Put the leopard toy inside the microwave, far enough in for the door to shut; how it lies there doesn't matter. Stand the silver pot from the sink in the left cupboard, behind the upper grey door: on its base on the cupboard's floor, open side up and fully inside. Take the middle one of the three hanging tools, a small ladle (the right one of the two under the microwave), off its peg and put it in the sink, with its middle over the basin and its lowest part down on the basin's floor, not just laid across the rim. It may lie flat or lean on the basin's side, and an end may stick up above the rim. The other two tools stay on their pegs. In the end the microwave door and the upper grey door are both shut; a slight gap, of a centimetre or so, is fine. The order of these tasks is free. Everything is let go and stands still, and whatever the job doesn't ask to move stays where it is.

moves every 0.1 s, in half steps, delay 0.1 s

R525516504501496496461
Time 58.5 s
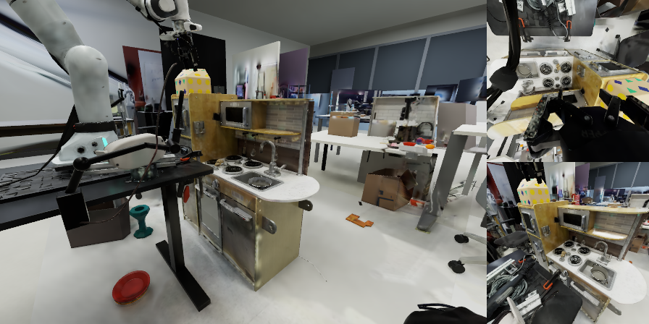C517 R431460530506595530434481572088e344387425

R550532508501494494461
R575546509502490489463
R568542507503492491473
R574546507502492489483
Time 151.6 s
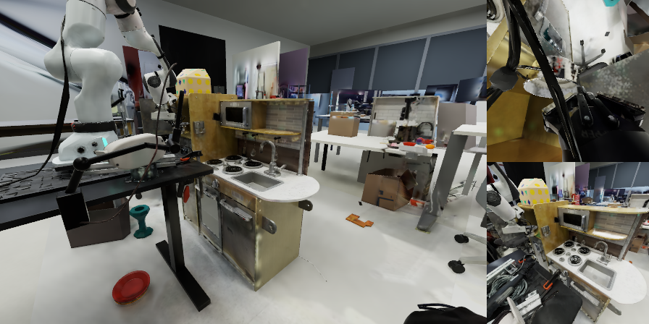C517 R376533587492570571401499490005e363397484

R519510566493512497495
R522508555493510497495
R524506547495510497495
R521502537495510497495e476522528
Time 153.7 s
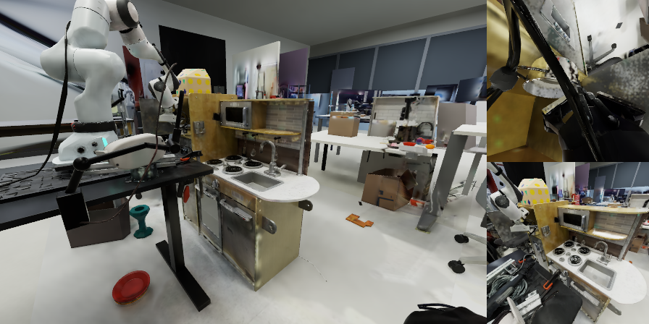C517 R382538603499571570400500498005e358407497

hold
hold
hold
hold
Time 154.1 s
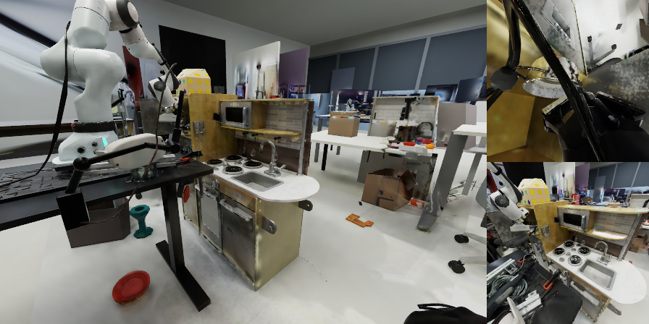C517 R382538603499572570400501498005e357407497

hold
R500498498500500500524
R500498498500500500524
R500500498500500500522
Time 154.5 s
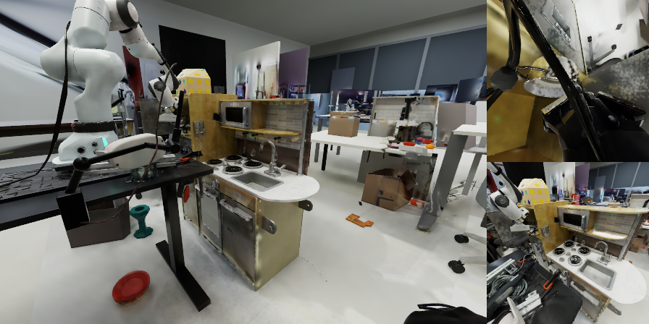C517 R382538603499572570400501498012e357407497

R500500498500500500513
hold
hold
hold
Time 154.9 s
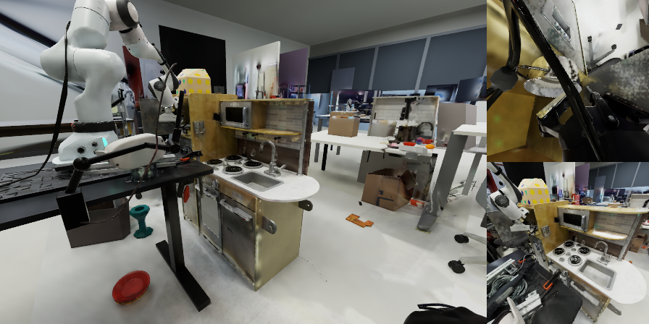C517 R382538603499572570400501498029e357406497

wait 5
R500464478
R501428457
R486426431502494502500
R469436412507490503500
R466458423505490503500
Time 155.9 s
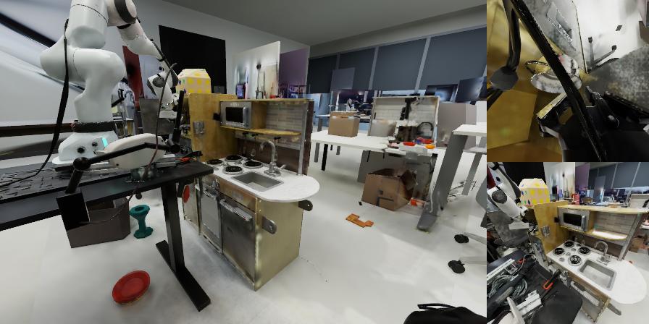C517 R383532599500572569400502498029e358403493

R461498428507490503500
R461528436511490502500
R470534452511492502500e476492488
R486554468511494502471e470510513
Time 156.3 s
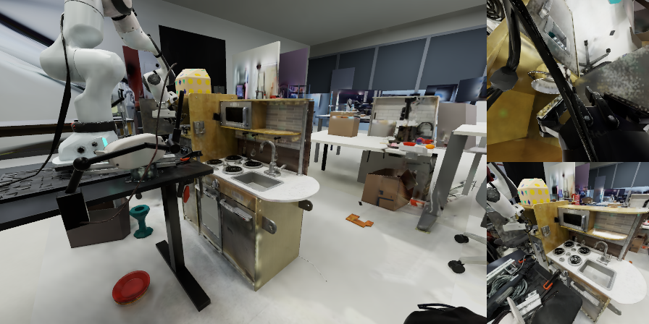C517 R378532588496572569400501494029e358398486

R498566488510496500471
R500570502510498500474
R515564516510500500484
R527552528512500498494e468544552
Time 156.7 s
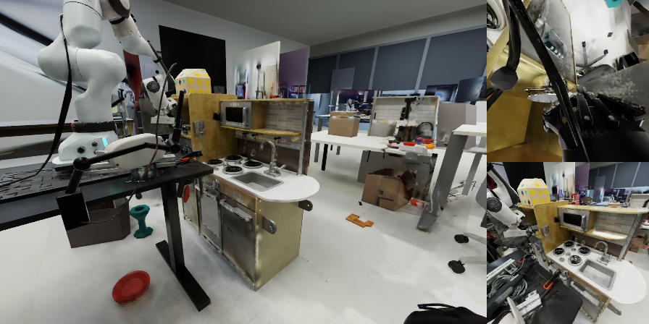C517 R377540584494570571400499492004e354400489

R544528545512506498500e467542546
R555512560512512498500
R537504552510510498500
R536502555510512500500
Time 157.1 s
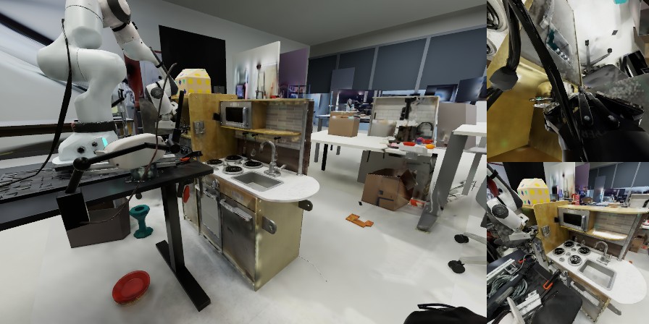C517 R382545588496568573400500494000e351404494

R537504550508512501500e473534531
R539504548508514501500e471534529
R527504540506510501500
R521506537506508501500
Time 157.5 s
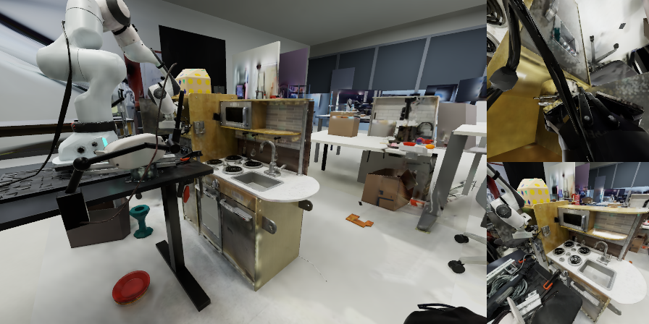C517 R388544592500567574400501499000e349407497

R520506533506508501500
R524504532506508501500
R524502530506508501500e481524519
R524502530506508501500e481524519
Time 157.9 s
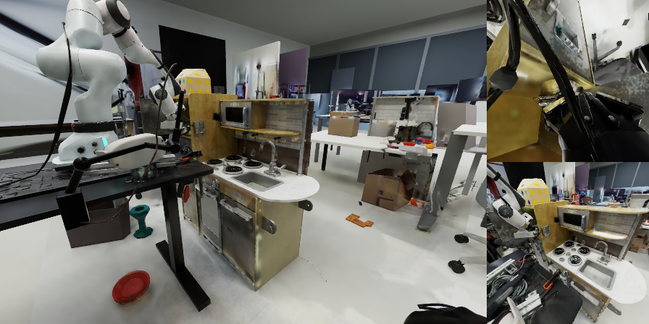C517 R390545595502567575400500502000e347409499

R521504529506508499500
R517506530506506499500
R514506524506506499500
R512504520506504501500
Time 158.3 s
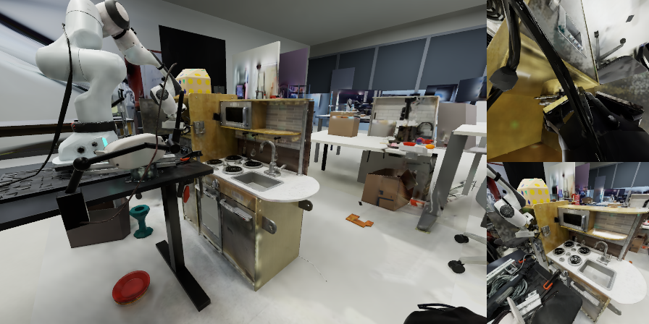C517 R392544597504566575400501504000e346411500

R509504517506504501500
R507502515506504501500
R505502515506504501500
R505502515
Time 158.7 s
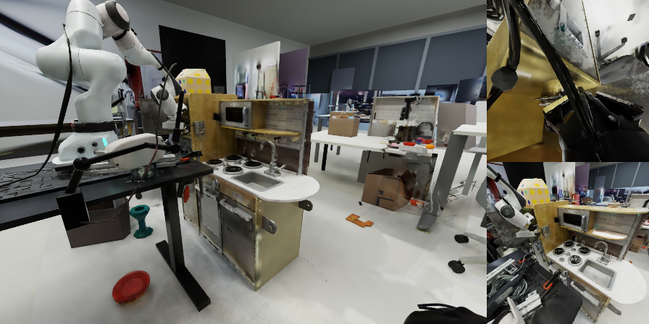C517 R393545598505566575400501505000e346412500

R504502513
R504502510
R501502504
hold
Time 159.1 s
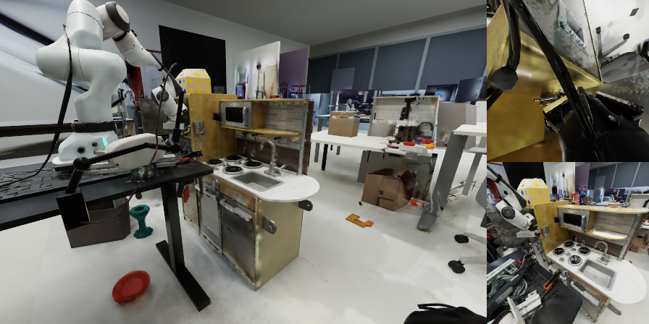C517 R393545600505564576400500507000e345413501

hold
hold
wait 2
R481494475494488499500
R461490452487478498500
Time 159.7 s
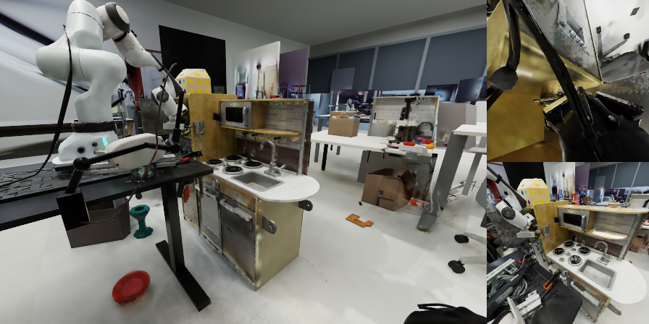C517 R393545600505564577400500507000e345413501

R446488434484472499500
R433478418480466499500
R426470409478464502500
R428468411478468504500
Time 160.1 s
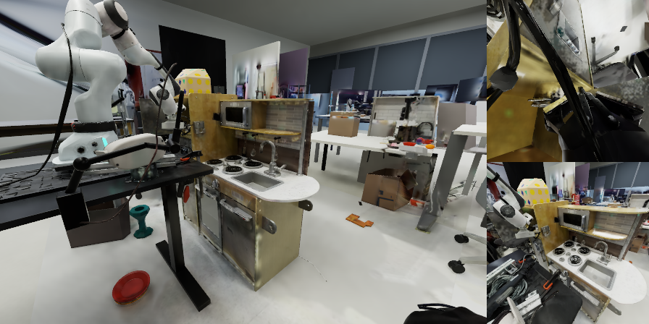C517 R388546594497569572400503493000e345410498

R425448416474466502500
R422430422469464499500
R427402442467464496500
R445406463477474496500
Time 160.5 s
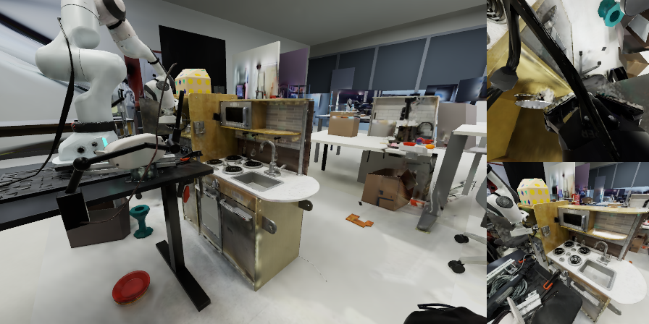C517 R379541584486578561403502474000e348402490

R457400477479478496500
R470416479483484495500
R476416480479486494500
R477420482480488491500
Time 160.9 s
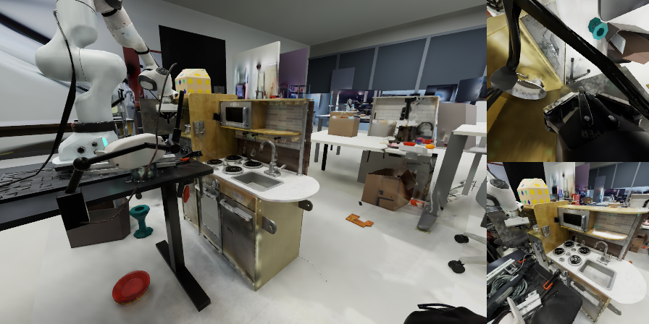C517 R373529583480584550408501461000e351395480

R475410486480488491500
R480416487484490491500
R480404487482490491500
R483416485485494494500
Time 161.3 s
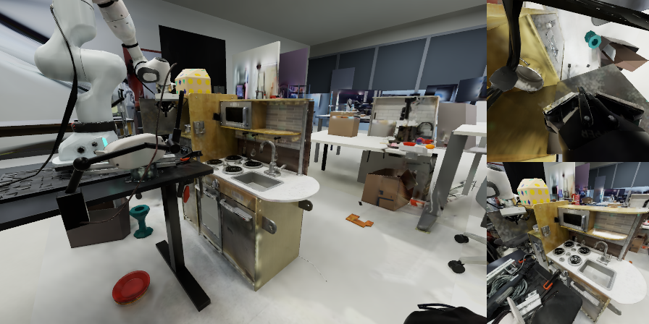C517 R370518583482590539411502454000e354390472

R483392483479492494500
R485368482474494490500
R488342488469496487500
R483340505473498484500
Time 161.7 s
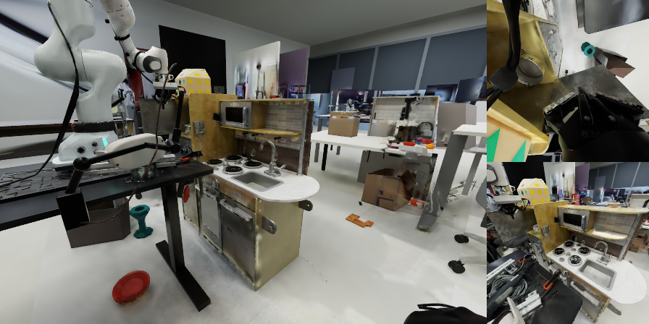C517 R367505581484595527414500448000e359387463

R479352518475500484500
R464402539481502485500
R449444557487504486500
R445478568492504487500
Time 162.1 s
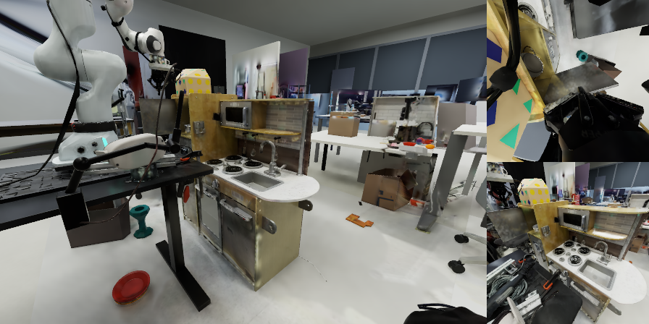C517 R362485583487598516416497446000e362386459

R442500577494504487500
R439506582494506491500
R435504584495506493500
R453500567495506495500
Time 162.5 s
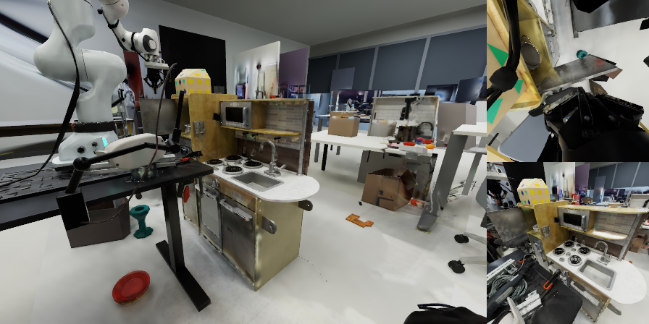C517 R352484592490599513416499446000e355388467

R472508547497506494500
R491518528497506496500e489514532
R499544516498506498500e497512527
R504566511500506500500
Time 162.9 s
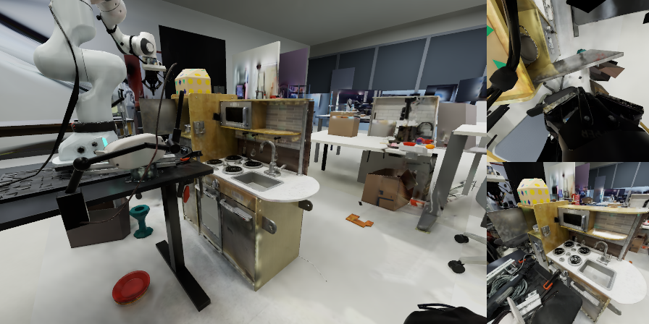C517 R347487598492599511416500446000e349392474

R506568513502506500500
R504556511504506499500
R502536510
R523514490506508501500
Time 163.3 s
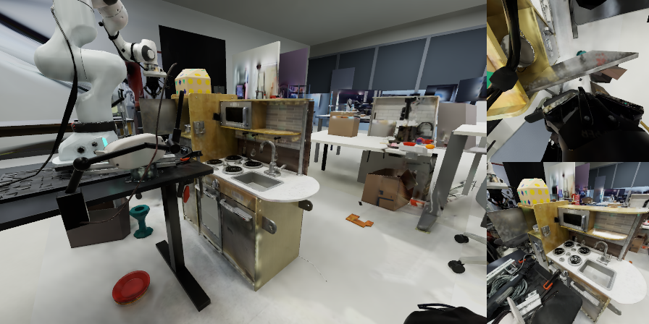C517 R347496598493599509415499447000e349393477

R543500468506514501500
R562492447506520501500
R556488448506518501500
R559484441508524501500
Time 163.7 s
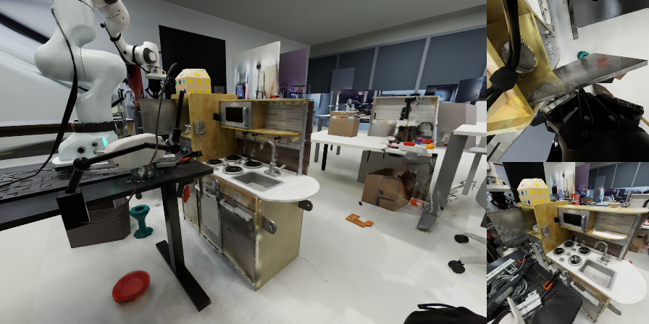C517 R352499595493599510413499451000e350393476

R564484434510530500500
R562486437510532500500
R572488433512538500500
R576488432516542501500
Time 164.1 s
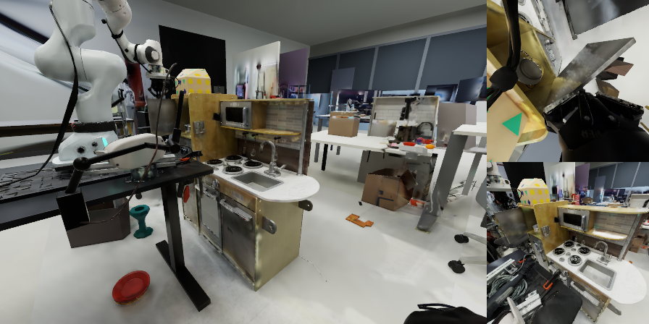C517 R361498588494599513407499463000e355389469

R562488445516534501500
R566488450518538501500
R573488455523542502500
R585488463529548501500
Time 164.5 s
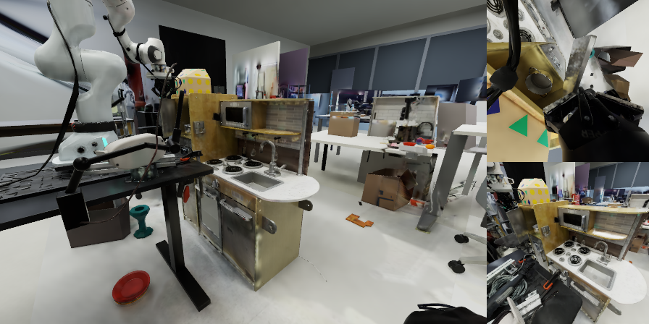C517 R371498582496598520402500481000e361387461

R590488466531550501500
R589486477530550499500
R583484488530548497500
R558484496524536498500
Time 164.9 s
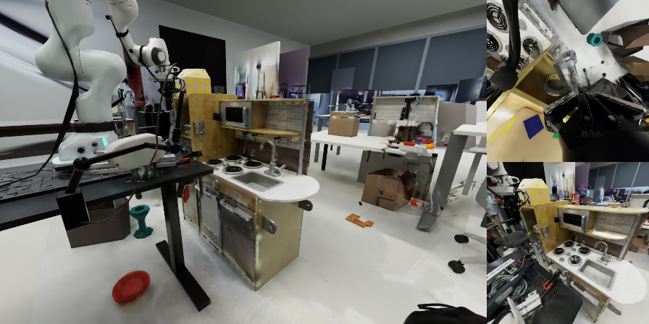C517 R385499578502595532400501505000e366386455

R547488502520530499500
R538490508518524497500
R537490512518522497500
R530492511513518496500
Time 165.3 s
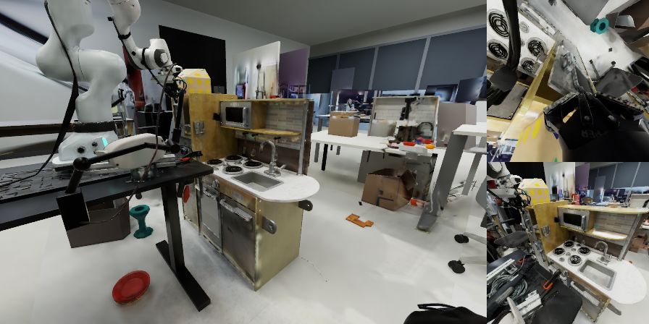C517 R392498578508592538402500520000e367385453

R526496512511514496500
R522498512511510496500
R521498515511510496500
R521500515509508494500
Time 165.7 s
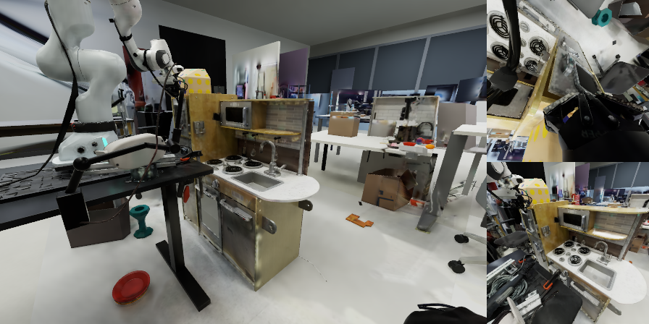C517 R396498579511591541404499527000e367386454

R523500514509508494500
R523500514509508494500
R518496513508508497500
R512494512508506497500
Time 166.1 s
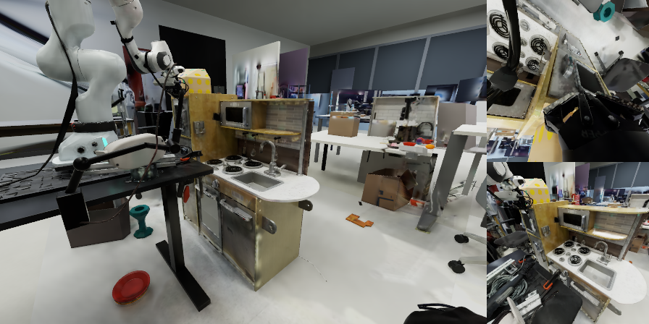C517 R399499580513590542405500530000e367386456

R508492511506504497500
R506490511506502497500
R506490511506502497500
R506490511506502497500
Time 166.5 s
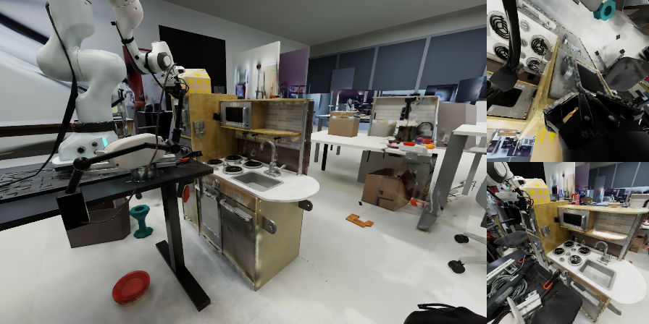C517 R399500580514589543405499532000e367386456

R504492510506500497500
R501494508
R501496506
R501496504
